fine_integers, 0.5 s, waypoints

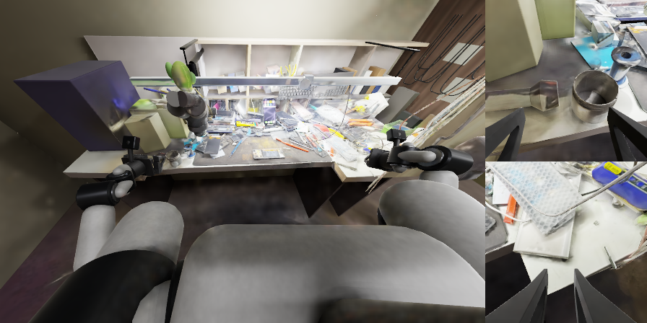R 449 -470 97, 67 -24 -70, -34 -94 0, 23. L 458 416 88, 91 -5 -41, -6 -100 -1, 73. Base. Camera 63 58 489, 69 -1 -72, 0 -100 2
44926,-47030,9710,27392,-4889,11451,2304,45808,41551,8836,26110,-884,16974,7323,0,0,0

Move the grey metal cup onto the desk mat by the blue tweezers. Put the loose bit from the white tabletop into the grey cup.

43530,-54854,2556,27322,-1343,14600,2381,45954,37206,6038,26801,1521,17437,7333,5,12,-5
